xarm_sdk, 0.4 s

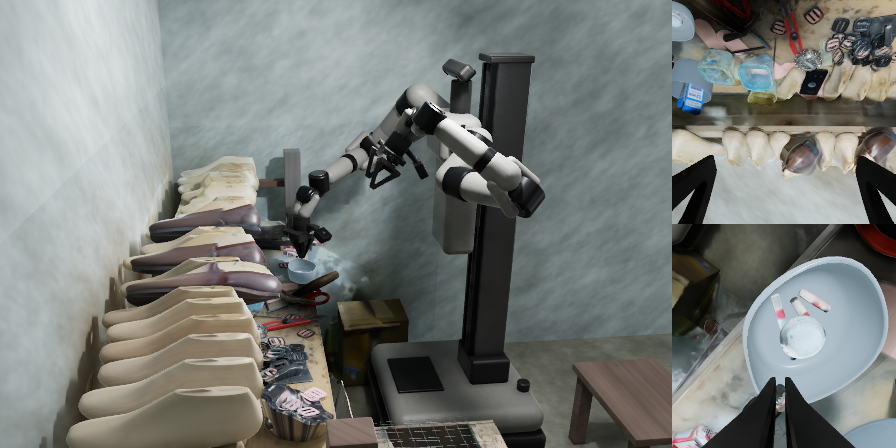R 447 -62 76, 1 -3 -100, 72 69 -1, 6. L 276 247 407, 57 -3 -82, 2 100 -2, 89. Camera 512 1806 859, -9 -94 -34, -100 9 0
right.set_servo_cartesian([446.9, -62.0, 76.1, -179.4, 1.5, 134.0])
right.set_gripper_position(54)
left.set_servo_cartesian([275.7, 247.0, 406.5, -178.3, 35.0, 179.7])
left.set_gripper_position(843)

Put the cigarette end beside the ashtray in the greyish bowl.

right.set_servo_cartesian([439.6, -40.5, 67.0, -180.3, 1.0, 132.5])
right.set_gripper_position(16)
